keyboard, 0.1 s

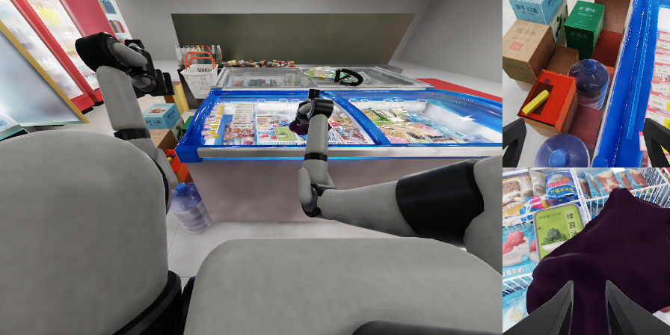R 256 321 637, 18 56 81, 97 3 -24, 25. L -342 168 554, -25 54 80, 95 0 30, 89. Base. Camera 369, 0 71 70, 100 0 0

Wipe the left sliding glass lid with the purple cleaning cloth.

R> f4
